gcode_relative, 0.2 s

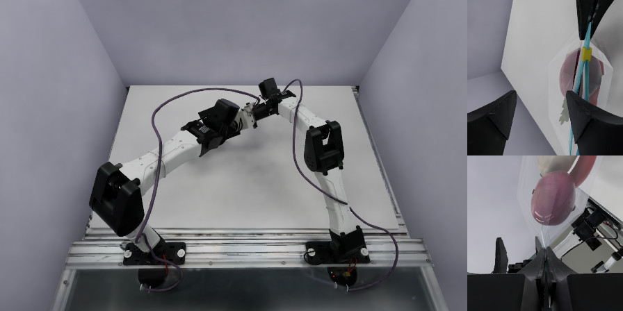R 430 48 147, -18 92 -34, -58 -38 -72, 2. L 400 116 200, 80 -3 -60, -57 -38 -73, 60. Camera -117 43 856, 50 0 -86, -1 -100 0

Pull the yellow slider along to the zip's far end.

T1 G91 G1 X0.0 Y0.0 Z0.0 A0.0 B0.0 C0.0 S0.0
T2 G91 G1 X-0.3 Y0.2 Z0.4 A0.0 B0.0 C0.0 S60.2
